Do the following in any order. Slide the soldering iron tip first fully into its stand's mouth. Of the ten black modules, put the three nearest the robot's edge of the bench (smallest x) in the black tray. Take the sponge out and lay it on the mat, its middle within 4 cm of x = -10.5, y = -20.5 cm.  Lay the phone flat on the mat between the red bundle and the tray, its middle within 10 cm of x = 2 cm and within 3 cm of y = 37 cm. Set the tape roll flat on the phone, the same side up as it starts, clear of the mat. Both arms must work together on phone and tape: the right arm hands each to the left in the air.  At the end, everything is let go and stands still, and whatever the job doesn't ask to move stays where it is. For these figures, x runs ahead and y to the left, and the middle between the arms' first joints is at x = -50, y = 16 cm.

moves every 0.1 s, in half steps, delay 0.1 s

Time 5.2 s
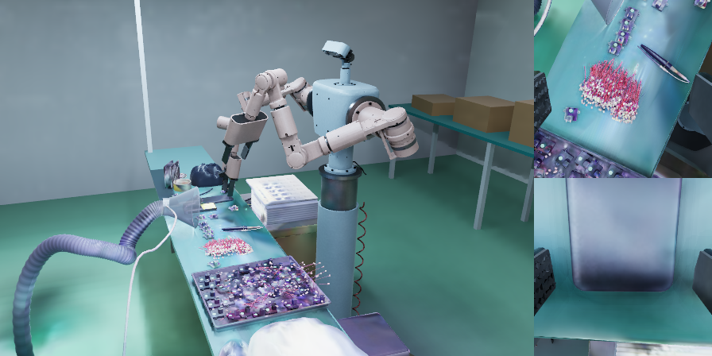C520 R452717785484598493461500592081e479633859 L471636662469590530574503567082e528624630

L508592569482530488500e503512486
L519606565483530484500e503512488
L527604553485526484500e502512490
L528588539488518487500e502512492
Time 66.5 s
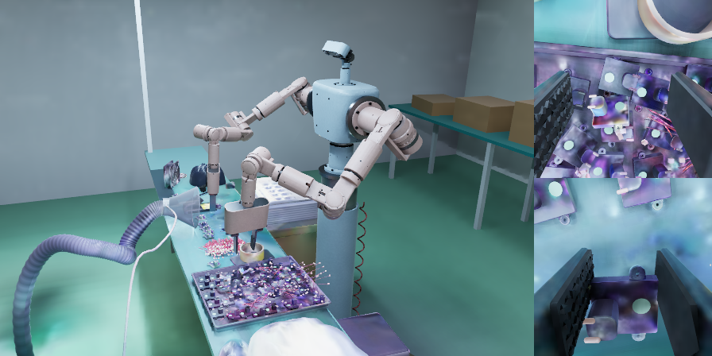C520 R443709722497600499495500600034e475639785 L482698616490597521590499543055e553642584

R532442448499532487490 L489446578507494506500
R534442446498532489490 L489446578505496503500
R533442450498532489490 L489444578505496503500
R534442448497532487490 L489444578507496504500
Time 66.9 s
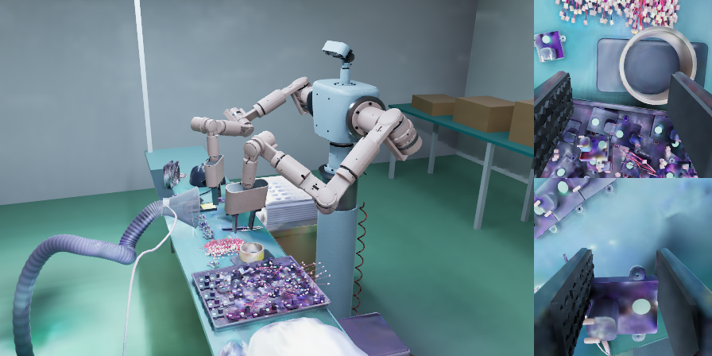C520 R449698713504600499518500598034e477632774 L480688630487596524588500548055e548641589

R531442449496532489490 L489446578507496504500
R531442449494532489490 L487446577505494505500
R531444449494532489490 L489446578505494505500
R531444449494532490490 L489444578505496503500
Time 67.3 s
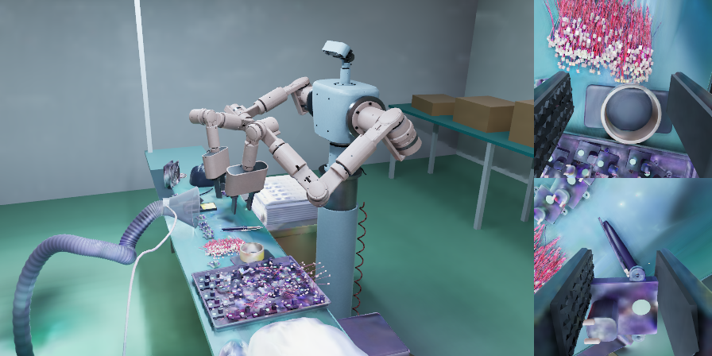C520 R455687702512599494543500590034e479624766 L478676647484594528585499552055e542638597

R533442450494530490490 L489444578505496503500
R533444450492530490490 L489444578507494506500
R531444449492532490490 L489446578507494506500
R531444451491532492490e504480489 L489446578505494505500
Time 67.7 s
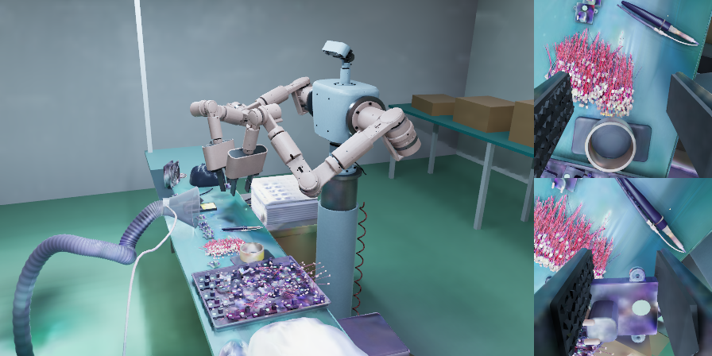C520 R462674691517597484567500574034e481619761 L476664665479592532582499557055e535634607

R527452459490532492490e498494500 L492454564505494505500
R519462467490530492490 L495462552505496505500e485474513
R510482484495516497490 L496480528e492480498
R503496497 L499494506
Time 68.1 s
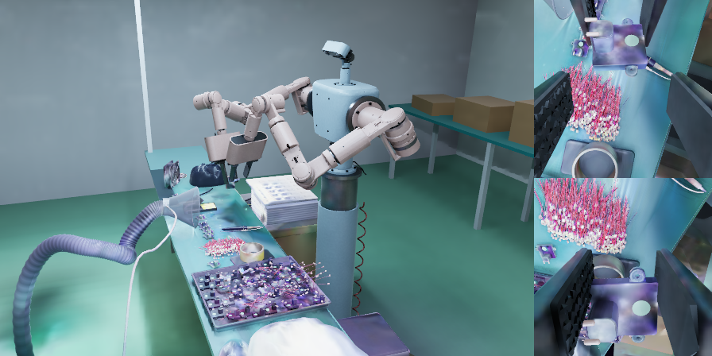C520 R466666684517595475581501559034e481618759 L474656676475591534580499560055e532630613

hold
hold
hold
R505498503
R511494506
